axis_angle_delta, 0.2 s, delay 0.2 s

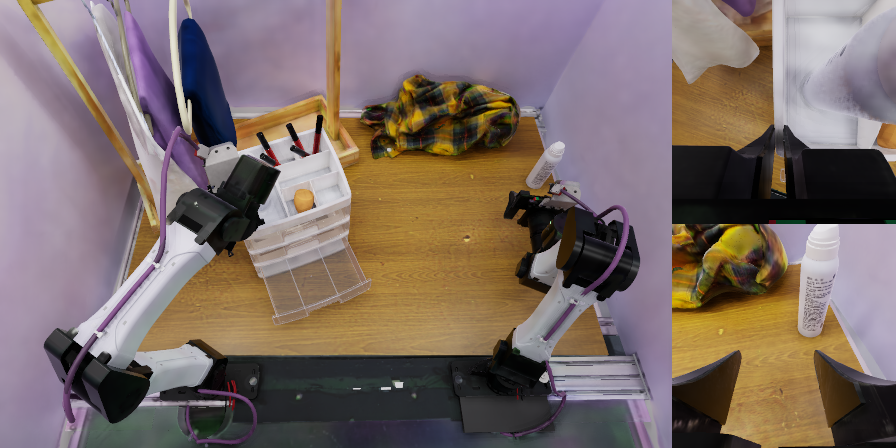R 412 -439 83, 99 -14 -5, -14 -99 -3, 77. L 265 229 242, 67 26 -70, 36 -93 0, 8. Camera -160 45 958, 50 -1 -87, -1 -100 0

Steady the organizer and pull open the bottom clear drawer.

right position: 2.5 -3.9 0.1; rotation: -0.63 -0.64 0.45 3.6; gripper: 7.8
left position: -0.2 0.0 -0.2; rotation: -0.24 0.96 -0.14 1.0; gripper: 0.0
